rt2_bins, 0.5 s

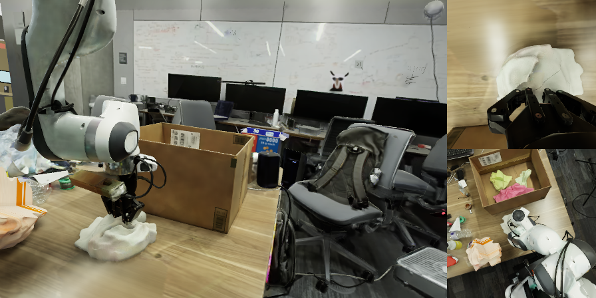R 509 64 47, -1 0 -100, 25 97 0, 16. Camera 3 -264 436, 96 12 -25, 15 -99 9

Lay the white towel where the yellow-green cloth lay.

0 128 128 128 128 128 127 255
